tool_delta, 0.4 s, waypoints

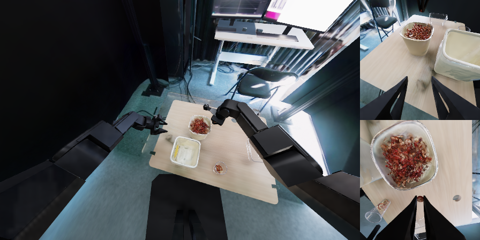R 206 595 336, -11 99 8, 54 0 84, 13. L -102 623 314, 82 57 8, 10 -1 -99, 50. Base. Camera 775, -1 86 51, 100 2 0

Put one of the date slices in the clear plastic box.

R353528496493501547499 L500500500500500500501 B500500499
